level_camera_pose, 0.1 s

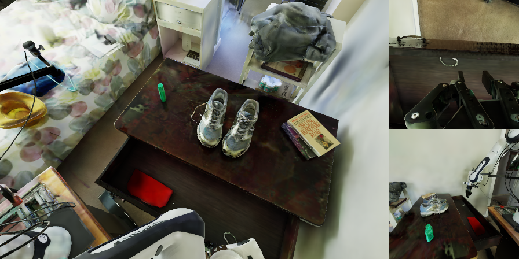R 86 675 -73, 9 99 10, -92 4 40, 36. Camera 709, 1 89 46, 100 -1 0
R522669232509599510408504540036

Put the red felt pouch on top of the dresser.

R517665233505599510410500543036
